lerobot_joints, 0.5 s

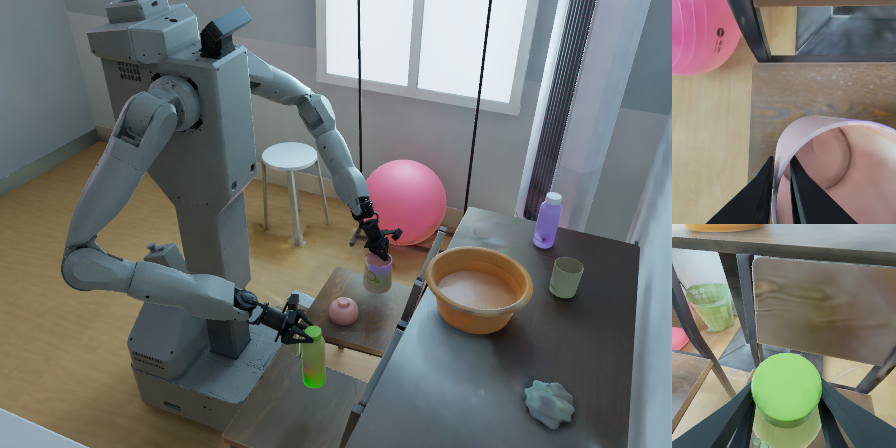R joints 16 -47 27 102 -40 4 -17, 483 -278 305, 91 19 -38, 20 -98 0, 47. L joints 29 52 -75 -82 88 17 -29, 521 322 165, 45 0 -89, -1 -100 -1, 13. Torso joints -287. Base. Camera 1004 -1392 1530, -31 77 -56, 93 37 0
{"right_j1.pos": 15.9, "right_j2.pos": -47.1, "right_j3.pos": 27.1, "right_j4.pos": 101.8, "right_j5.pos": -40.2, "right_j6.pos": 3.6, "right_j7.pos": -16.6, "right_grip.pos": 52, "left_j1.pos": 29.4, "left_j2.pos": 52.3, "left_j3.pos": -75.1, "left_j4.pos": -81.7, "left_j5.pos": 88.5, "left_j6.pos": 17.1, "left_j7.pos": -29.5, "left_grip.pos": 15, "t1.pos": -287.5, "forward.pos": 0.0, "left.pos": 0.0, "turn_left.pos": 0.0}

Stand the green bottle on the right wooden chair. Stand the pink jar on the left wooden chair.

{"right_j1.pos": 16.3, "right_j2.pos": -41.2, "right_j3.pos": 27.3, "right_j4.pos": 89.1, "right_j5.pos": -37.3, "right_j6.pos": 10.8, "right_j7.pos": -13.6, "right_grip.pos": 41, "left_j1.pos": 27.3, "left_j2.pos": 47.3, "left_j3.pos": -74.4, "left_j4.pos": -73.0, "left_j5.pos": 85.1, "left_j6.pos": 15.5, "left_j7.pos": -25.5, "left_grip.pos": 0, "t1.pos": -287.5, "forward.pos": 0.0, "left.pos": 0.0, "turn_left.pos": 0.0}
